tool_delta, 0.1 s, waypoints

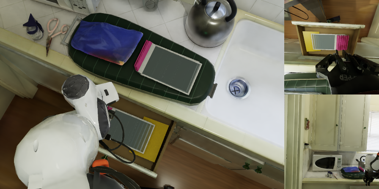R -157 963 206, 3 100 1, -93 2 37, 25. Camera 997, 0 96 28, 100 0 0

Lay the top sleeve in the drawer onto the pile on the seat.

R506509581497502503500
